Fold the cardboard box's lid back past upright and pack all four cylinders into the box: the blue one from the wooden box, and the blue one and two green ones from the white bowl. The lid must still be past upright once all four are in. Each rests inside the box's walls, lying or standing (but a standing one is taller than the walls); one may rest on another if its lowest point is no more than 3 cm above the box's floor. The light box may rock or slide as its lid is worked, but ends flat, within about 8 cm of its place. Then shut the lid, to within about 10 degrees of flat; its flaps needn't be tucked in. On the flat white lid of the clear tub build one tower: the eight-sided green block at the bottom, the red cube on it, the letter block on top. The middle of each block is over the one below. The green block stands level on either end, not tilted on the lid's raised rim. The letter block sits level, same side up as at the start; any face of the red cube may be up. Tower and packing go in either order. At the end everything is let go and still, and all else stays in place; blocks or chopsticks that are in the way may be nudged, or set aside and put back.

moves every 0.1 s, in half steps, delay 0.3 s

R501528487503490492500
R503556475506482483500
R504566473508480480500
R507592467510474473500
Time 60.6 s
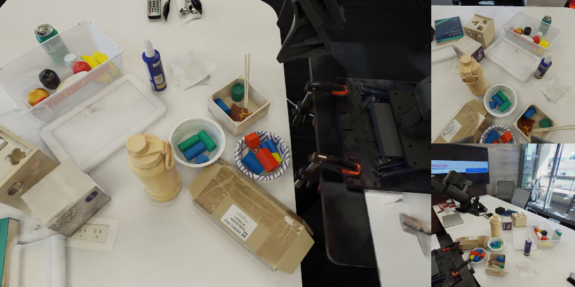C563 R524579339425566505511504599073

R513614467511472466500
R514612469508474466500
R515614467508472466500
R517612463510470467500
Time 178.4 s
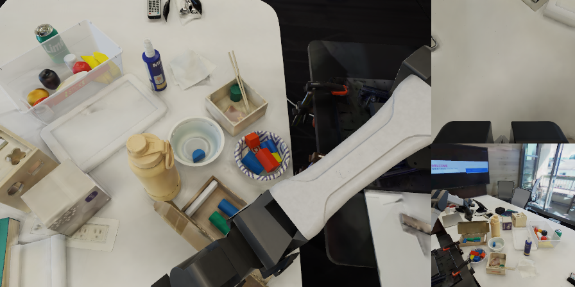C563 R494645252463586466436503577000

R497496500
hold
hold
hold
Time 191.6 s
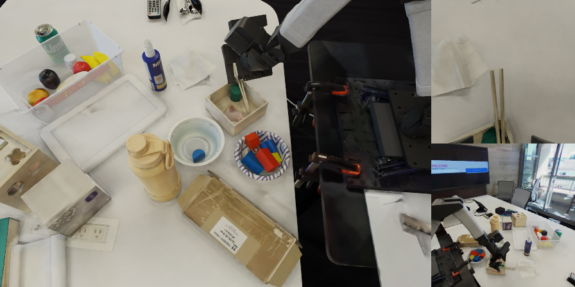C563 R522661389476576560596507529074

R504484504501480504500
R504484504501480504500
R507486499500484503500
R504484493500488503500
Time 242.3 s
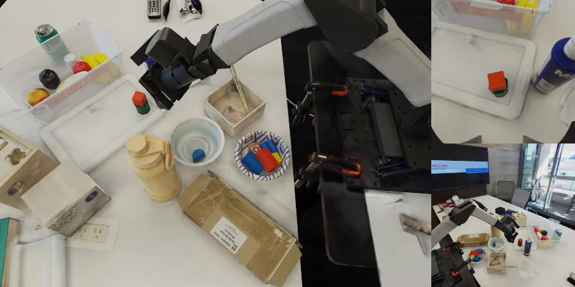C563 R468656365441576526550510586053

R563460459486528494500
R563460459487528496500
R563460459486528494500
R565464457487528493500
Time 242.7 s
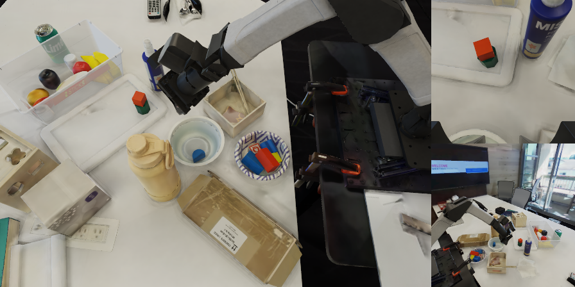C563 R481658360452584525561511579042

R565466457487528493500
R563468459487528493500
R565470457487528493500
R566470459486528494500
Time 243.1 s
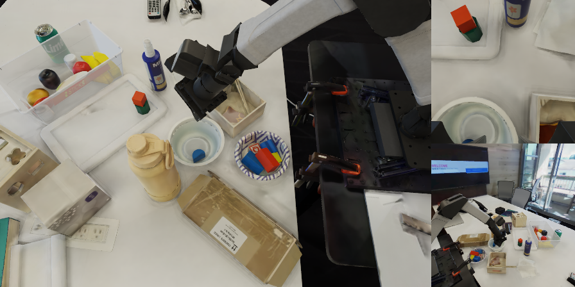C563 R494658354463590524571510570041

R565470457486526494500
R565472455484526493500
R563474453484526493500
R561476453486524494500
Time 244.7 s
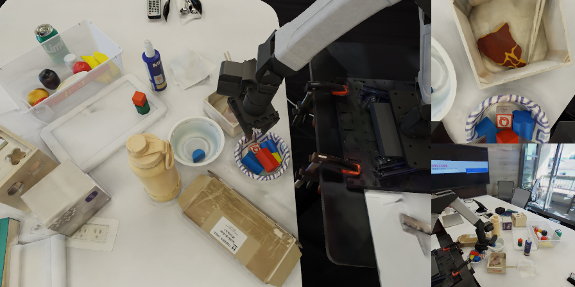C563 R529660338493599512591502541041

R501474487499504504500
R499474487500502506500
R497474489500502506500
R497474489500502506500
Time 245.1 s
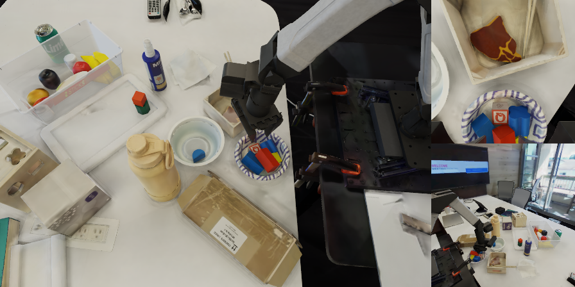C563 R531660337495599510592501539041

R497478492
R500488494
R506498497
R504502499
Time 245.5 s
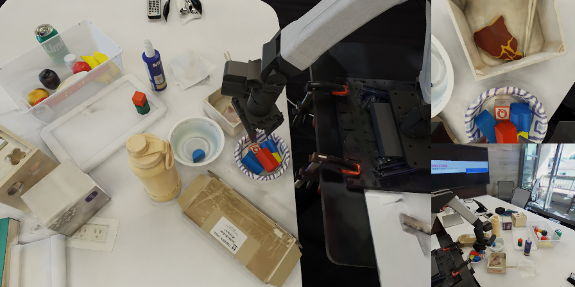C563 R531658336493599510592502538041

hold
hold
hold
R500530511506498497500
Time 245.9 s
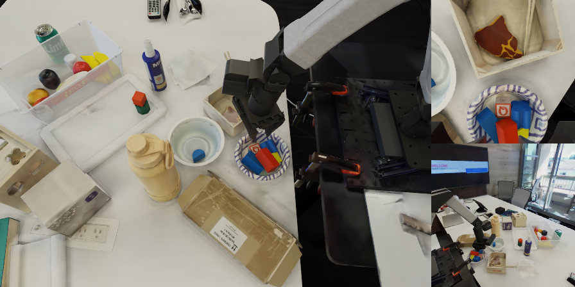C563 R531657335492599510593503537041

R501552518510496496500
R503568523513494493500
R514576525516494490500
R513568527516494490500
R509556525516494493500
R509544523513494493500
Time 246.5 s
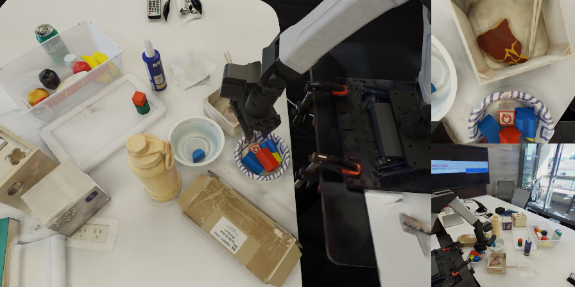C563 R529661337491599512593504538041

R506540517511494494500
R504540513508494494500
R504540510507494496500
R506536508506496494500
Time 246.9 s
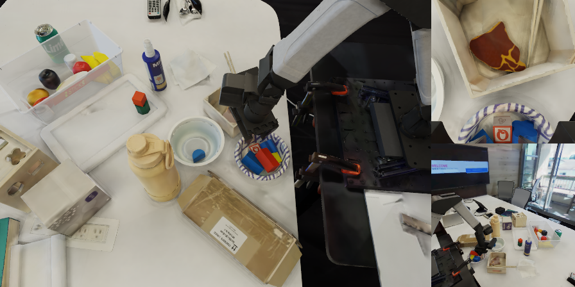C563 R529667339492598517592501538041

R500520511506496497500
R496510510506496500500
R496508510506496500500
R496508510506496500500
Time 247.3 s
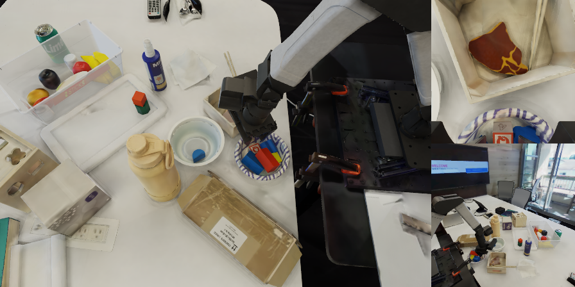C563 R529669339491598518592501539041

R496508510506496500500
R496508510506496500500
R496508510506496500500
R497508508
R500508506
R500508503
R500508500
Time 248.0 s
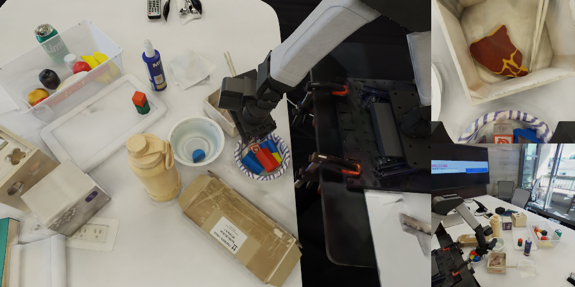C563 R528670340491598520592501540041

R500506500
R497502500
R494498500
R494498500
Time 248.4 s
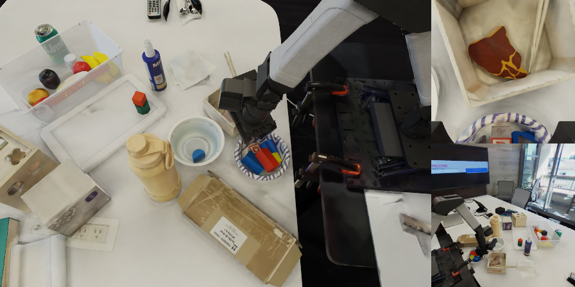C563 R529670340491597521591500541041

R494498500
R494498500
R494498500
R494498500
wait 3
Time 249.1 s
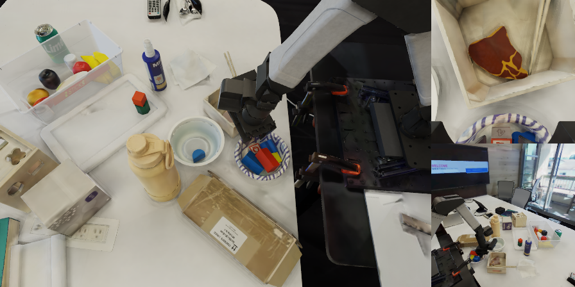C563 R528671341491597521591500541041

hold
R506510497497500497500
R508516494
R511520494496500496500
R511518491494500497500
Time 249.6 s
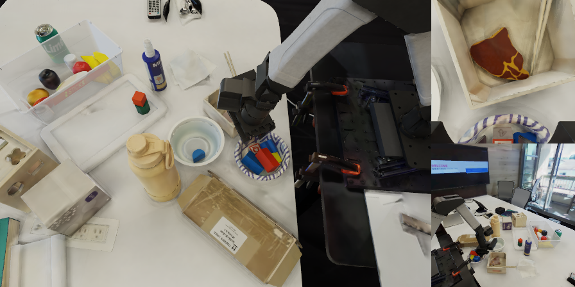C563 R528671341491597521591500541041

R511518491493500496500
R511514491494500497500
R504508490494500500500
R494502489493500504500
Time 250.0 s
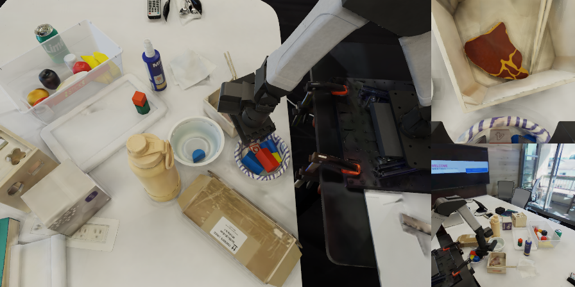C563 R529673340493598520591498541041

R496500490494500503500
R501500490494500500500
R504500493
R503500494
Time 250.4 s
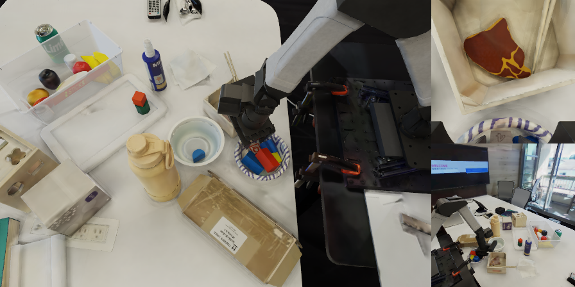C563 R529675340492598519591499541041

R503500494
R503500494
R503500494
R503500497
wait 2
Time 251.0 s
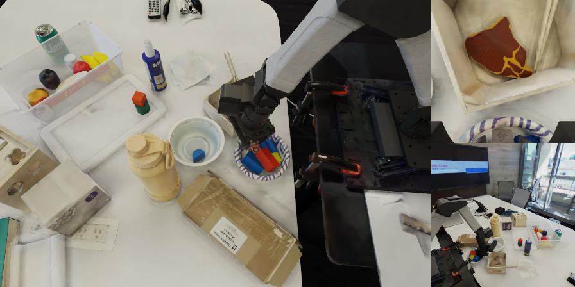C563 R529675339492598518591500541041

hold
R503500500500502500460
R503500500500502500460
R503500500500502500474
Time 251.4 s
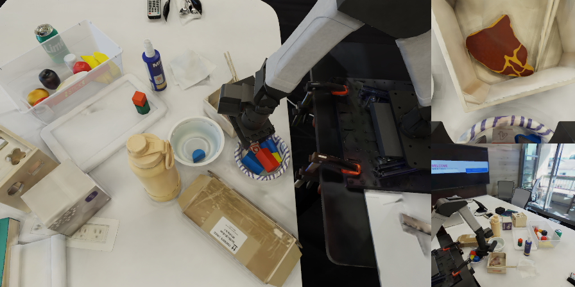C563 R529675339492598517591500541041

R503500500500502500476
R503500500500500500476
R503500500500500500476
R489470506500500506490
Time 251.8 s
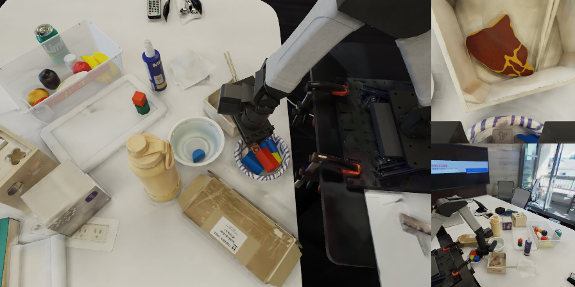C563 R529675339492598517591501541025

R475438509500500511490
R477424511501500510490
R476414516501500510490
R482432518501500504490
R485448518
R476436507501482507490
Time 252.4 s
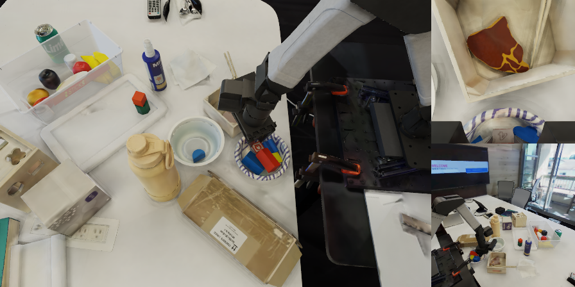C563 R530669339493598516591500541025

R472414497500466508490
R456420468501452513490
R445438442500446517490
R457460444501456513490
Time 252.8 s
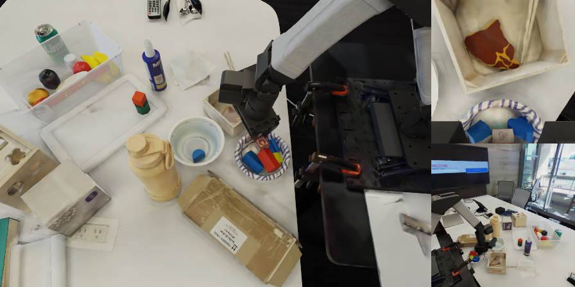C563 R531665339497599515591497541025

R466472438500460508490
R464474434500460508490
R462476442500464508490
R464482434500460508490
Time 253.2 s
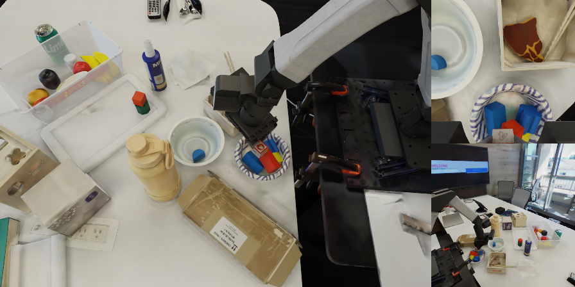C563 R528658331492599513578498562025

R469490429500458506490
R474496438500464503490
R476500434501462501490
R477500429501460501490
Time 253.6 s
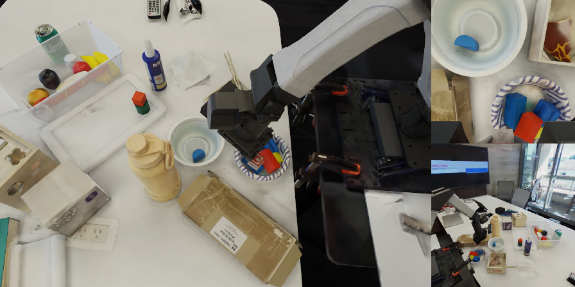C563 R523655321486598511566501576025

R476498436501464501490
R476498431500460503490
R473498428500458503490
R476498436501464501490
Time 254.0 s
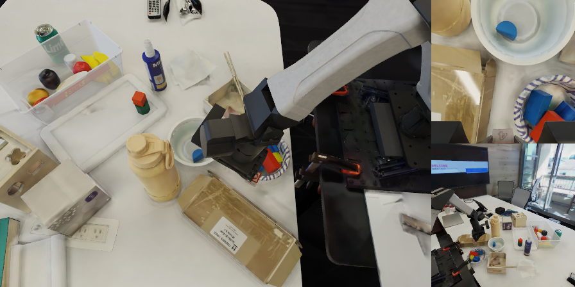C563 R520656310484598508550501587025

R476500431501460501490
R474500427500458503490
R476500436500462503490
R479498431500460503490
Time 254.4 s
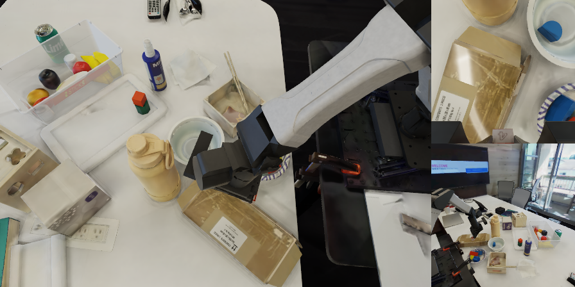C563 R516656299483598505533501594025

R477500429500460503490
R477500432500462503490
R481508442500466500490
R484514453500472500490
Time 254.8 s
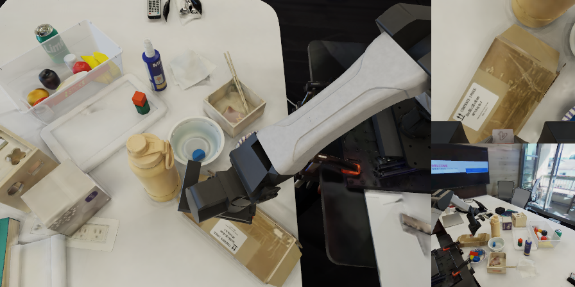C563 R513656288482598502515501599025

R483518463500476500490
R489514472501480501490
R490514482501486501490
R491514489501490501490
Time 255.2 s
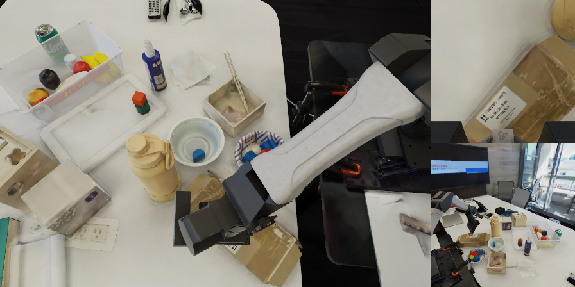C563 R510658279482598498500502600025

R491516492500492500490
R490518493499494501490
R489518492500494503490
R487518493500494503490
